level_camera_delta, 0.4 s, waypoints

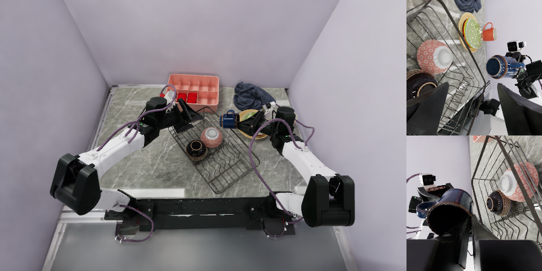R 163 643 444, -76 29 59, 33 94 -3, 6. L -24 630 450, 73 39 57, 51 -86 -7, 85. Camera 857, 2 86 51, 100 -2 0

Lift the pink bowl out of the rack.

R558508495505501470494 L519529506499505532501
